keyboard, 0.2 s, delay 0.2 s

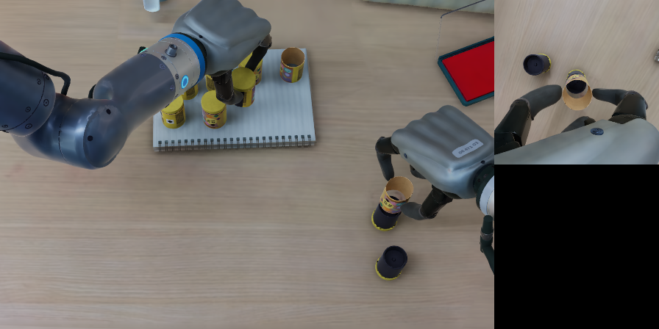R 182 788 316, -21 97 -10, -42 0 91, 32, tips 15 55 144, 12 123 145, 1 82 87, -17 76 79, -36 79 73. L 3 777 453, 34 93 -16, 42 0 91, 30, tips 12 54 145, 15 119 143, 21 79 98, 37 78 84, 54 84 80. Camera 879, 1 91 41, 100 -1 0

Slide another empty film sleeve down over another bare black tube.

R> f1 x2 L> x4
